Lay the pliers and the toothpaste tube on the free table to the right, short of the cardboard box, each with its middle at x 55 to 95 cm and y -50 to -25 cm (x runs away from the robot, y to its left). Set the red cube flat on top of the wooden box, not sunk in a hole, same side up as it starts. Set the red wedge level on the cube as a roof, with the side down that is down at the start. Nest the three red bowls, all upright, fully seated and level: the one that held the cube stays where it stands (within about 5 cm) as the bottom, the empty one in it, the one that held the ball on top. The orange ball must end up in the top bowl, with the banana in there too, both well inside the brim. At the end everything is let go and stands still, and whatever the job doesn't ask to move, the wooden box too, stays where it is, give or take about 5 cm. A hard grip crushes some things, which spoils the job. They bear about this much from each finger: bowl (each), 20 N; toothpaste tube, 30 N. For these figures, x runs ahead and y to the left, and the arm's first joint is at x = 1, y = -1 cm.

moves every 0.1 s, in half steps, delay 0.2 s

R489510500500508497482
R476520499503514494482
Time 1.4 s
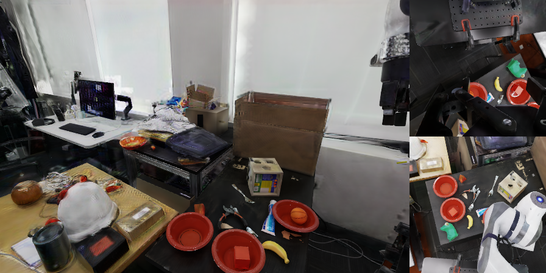C522 R622546372497594467416480449087e661440287

R450544499504532490485
R426562498507544484495
R398588495508562480500
R377608494510576476500
R364622493511586474500
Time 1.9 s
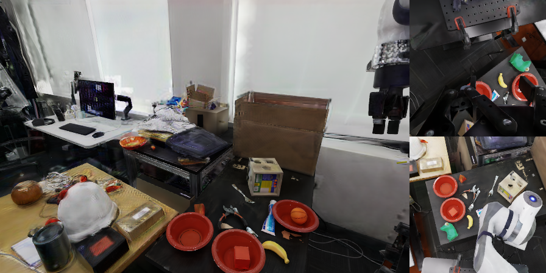C522 R616552372497595470409485462069e659439289

R360628494511590474500
R360630494511592477500
R360630497510594479500
R360630497510596482500
R357628500510596482500
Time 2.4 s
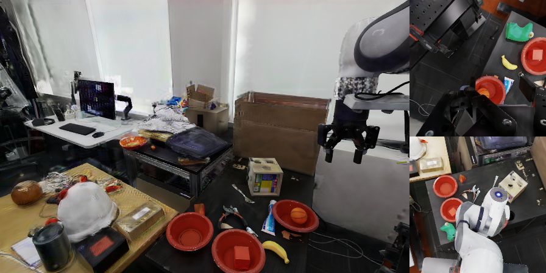C522 R591573370498598479401501513070e645439302

R354628503510596484500
R352630506511596486500
R354632509511594486500
R354632509513592487500
R356632510513592490500
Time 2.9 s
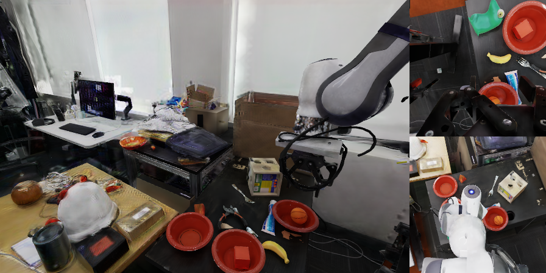C522 R569593367498599486423507563070e627444318

R357634514514594489500
R363632517514590491500
R367630518515586493500
R390622518513568496500
R413614521510554498500
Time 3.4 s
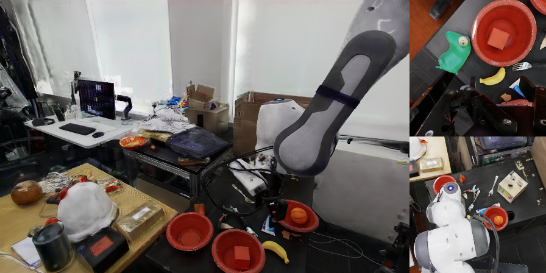C522 R542618365500600494476505597070e600461327

R442592522508536500500
R462572524507524501500
R476544521504514501500
R482520516504508501500
R485504513503506503500
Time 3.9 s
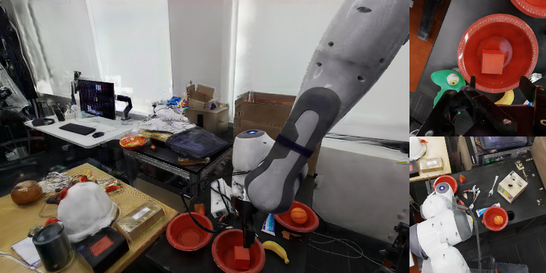C522 R531636365501600499503501600070e584478326

R486498511503506503500
R489496509503504503500
R490498507
R493498504
R494500503
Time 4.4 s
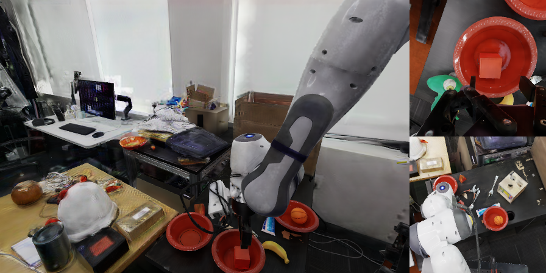C522 R529637367500600499504501600070e583480327

hold
hold
hold
hold
hold
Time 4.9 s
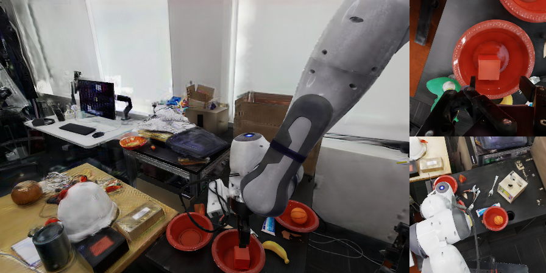C522 R528637367500600500506500600070e582481326

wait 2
R504512493
R508526489500502500500
R507550487
R507570487
R503576489
R497578492
R491564494
R490552496
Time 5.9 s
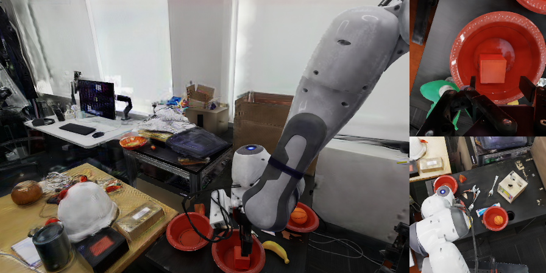C522 R530645366501600501506499600070e580486327

R489540497
R489534497
R490522496
R491514494
R491506494497500503460
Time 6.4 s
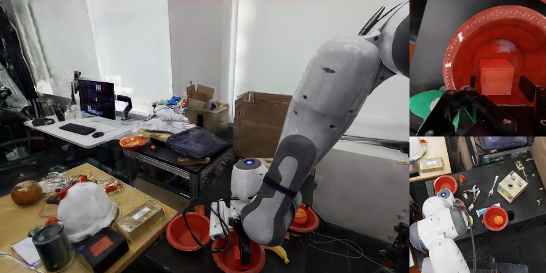C522 R531656366501600502507498600070e577494328

R493502493496500501460
R493500493496500501460
R496500493496500501460
R499500496497500500460
R501500496497500500460
